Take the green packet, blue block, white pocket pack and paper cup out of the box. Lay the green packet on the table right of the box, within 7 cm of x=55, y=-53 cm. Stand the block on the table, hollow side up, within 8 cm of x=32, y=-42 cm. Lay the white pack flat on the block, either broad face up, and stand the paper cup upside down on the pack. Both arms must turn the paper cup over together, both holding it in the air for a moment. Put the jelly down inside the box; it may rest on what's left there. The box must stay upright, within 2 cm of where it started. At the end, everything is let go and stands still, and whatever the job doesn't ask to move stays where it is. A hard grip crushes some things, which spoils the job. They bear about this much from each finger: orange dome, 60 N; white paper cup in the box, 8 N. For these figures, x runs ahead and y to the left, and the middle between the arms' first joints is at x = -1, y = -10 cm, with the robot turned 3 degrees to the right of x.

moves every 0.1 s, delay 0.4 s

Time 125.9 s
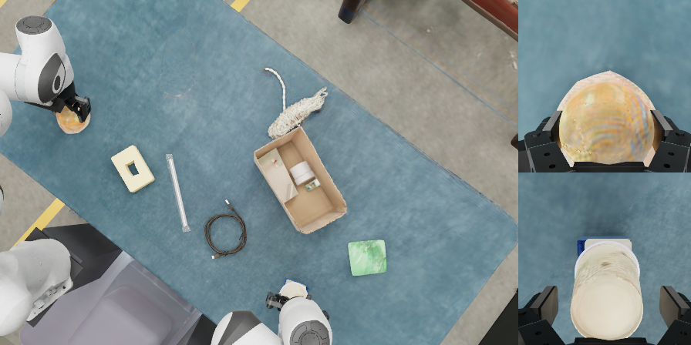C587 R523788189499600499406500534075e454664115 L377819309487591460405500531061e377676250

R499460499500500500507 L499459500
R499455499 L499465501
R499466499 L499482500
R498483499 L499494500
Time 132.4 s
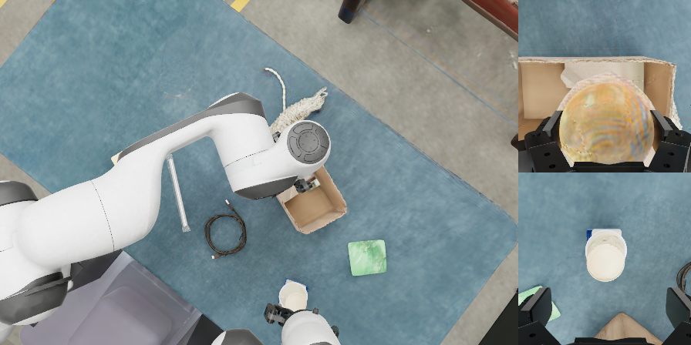C587 R523758189499600499406500534084e445668102 L519773267495600496450501587061e411686231

L502499500
hold
hold
hold
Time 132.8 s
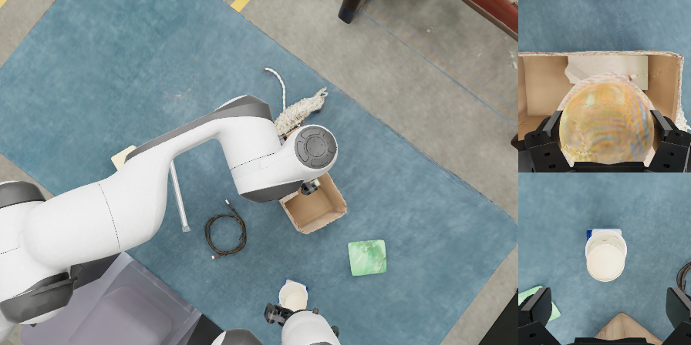C587 R523758189499600499406500534084e445668102 L522773267495600498451500587061e413687231

hold
hold
hold
hold
hold
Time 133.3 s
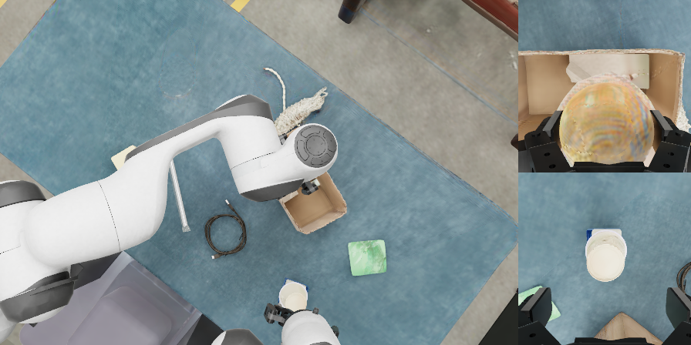C587 R523758189499600499406500534084e445668102 L522773267495600497451500587061e413687231

hold
L498515500503500502490
L496530501506500504490
L498527501505500503490
L500525501505500502490
L496523504507499503490
L496526502507499503490
L499532499506500503490
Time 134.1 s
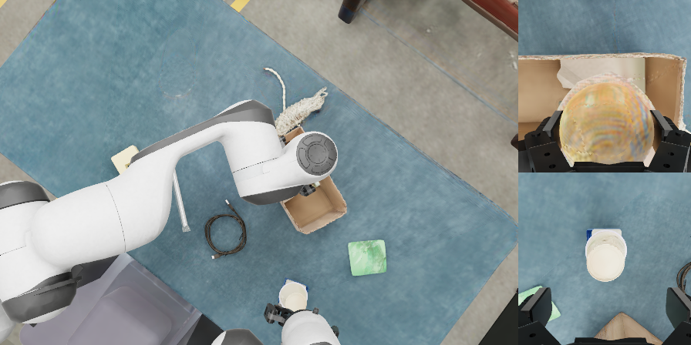C587 R523758189499600499406500534084e445668102 L521780266492600501452495587061e414688231

L498529504506500503490
L497525504506500503490
L499524501505500502490
L498519501505500503490
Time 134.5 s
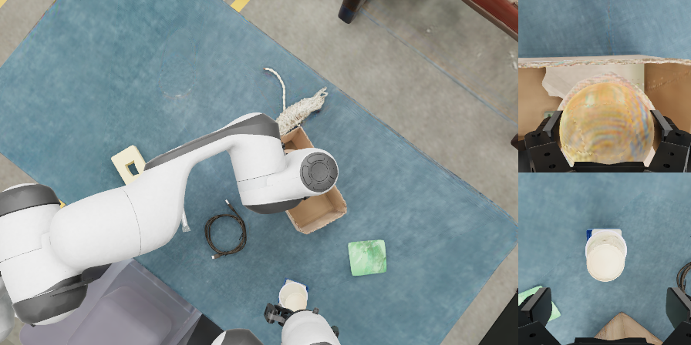C587 R523758189499600499406500534084e445668102 L520792266489599509452486586061e417691230

L498518502504500502490
L500511502
L500508502
L499507502
